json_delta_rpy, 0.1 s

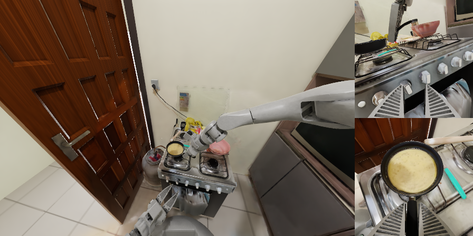R 515 -35 74, 31 33 -89, 74 -67 1, 23. L 339 41 -24, 77 -60 -22, -64 -74 -21, 38. Base. Camera 51 25 665, 85 -1 -53, 0 -100 0

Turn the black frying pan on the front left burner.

{"right": {"position": {"x": -3.5, "y": -0.7, "z": 1.9}, "rotation": {"roll": -0.2, "pitch": -0.2, "yaw": -2.9}, "grip": 0.00}, "left": {"grip": 0.33}}
